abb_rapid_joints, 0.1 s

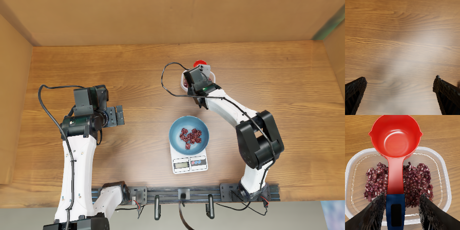R joints 27 113 77 -23 23 31, 464 -92 89, 62 -13 -77, -17 -98 3, 44. L joints 7 70 64 -57 1 1, 289 279 202, 45 4 -89, 9 -100 0, 90. Camera 29 36 903, 34 0 -94, -3 -100 -1
T_ROB_R: MoveAbsJ [27.1,113.4,77.2,-23.2,23.0,30.9], vmax, fine, tool0;
T_ROB_R: g_MoveTo 43.9;
T_ROB_L: MoveAbsJ [6.8,69.5,63.5,-56.7,0.8,0.7], vmax, fine, tool0;
T_ROB_L: g_MoveTo 90.0;

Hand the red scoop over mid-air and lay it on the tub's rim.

T_ROB_R: MoveAbsJ [27.4,110.0,85.5,-32.7,22.3,30.2], vmax, fine, tool0;
T_ROB_R: g_MoveTo 44.4;
T_ROB_L: g_MoveTo 90.2;
